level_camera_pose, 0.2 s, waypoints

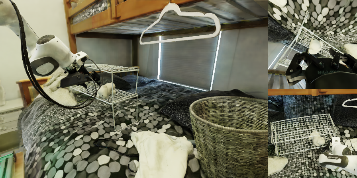R -244 216 773, 32 74 59, -95 25 19, 88. Camera 487, 0 29 96, 100 1 0
R439554443532574559405525519088

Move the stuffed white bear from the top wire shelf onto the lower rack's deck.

done
